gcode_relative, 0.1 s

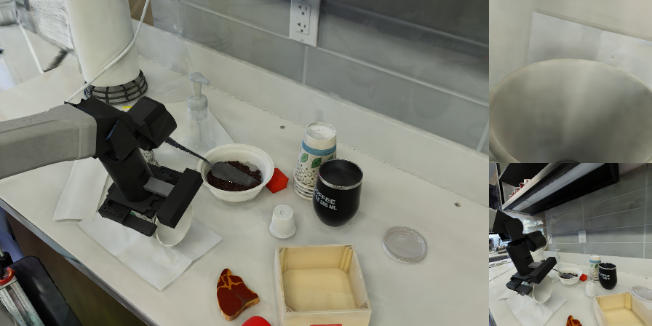R 293 116 78, 27 10 -96, -89 -36 -29, 66. Camera 41 -487 696, 50 59 -64, 77 -64 0

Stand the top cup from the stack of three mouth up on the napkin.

G91 G1 X4.6 Y2.6 Z-0.2 A-2.0 B-2.4 C2.5 S64.0
